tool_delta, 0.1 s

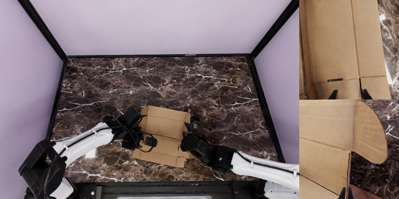R 153 807 201, -29 70 66, 95 31 10, 2. L -47 845 168, 42 90 -12, -28 0 -96, 26. Camera 908, -1 91 42, 100 1 0

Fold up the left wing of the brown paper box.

R504512498471502501499 L513492496503506492499
